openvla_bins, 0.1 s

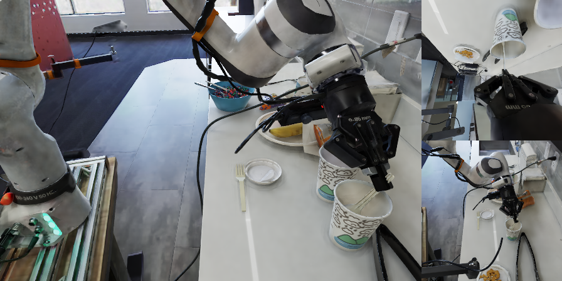R 258 63 392, 24 93 -28, 96 -18 23, 3. Camera 446, -4 -83 -55

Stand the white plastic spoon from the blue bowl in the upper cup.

128 131 130 128 128 128 0
